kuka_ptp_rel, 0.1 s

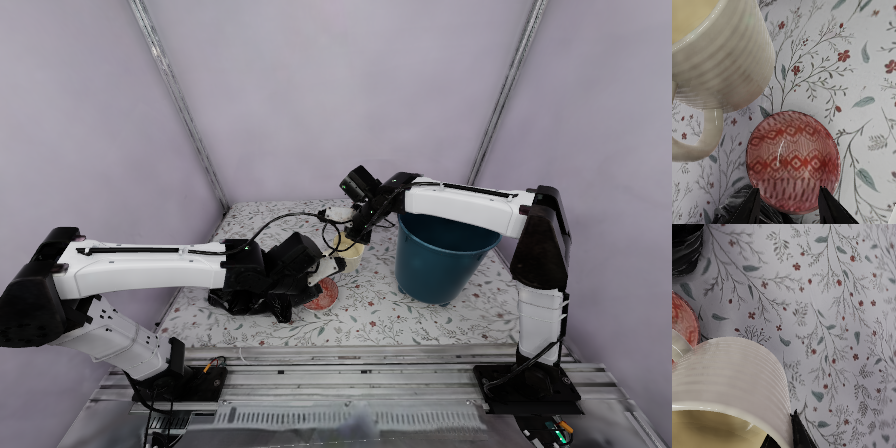R joints 51 113 104 -48 4 -32, 327 -14 191, 41 37 -84, 91 -22 34, 7. L joints -67 85 60 -33 -17 11, 188 77 147, 47 -36 -81, -87 -36 -35, 37. Camera -168 1 650, 76 3 -64, 1 -100 -4

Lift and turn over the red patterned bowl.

R: GRIP(0.0)
L: PTP_REL {A1 -0.49, A2 1.02, A3 0.25, A4 -0.26, A5 -0.31, A6 -0.74}
L: GRIP(37.8)
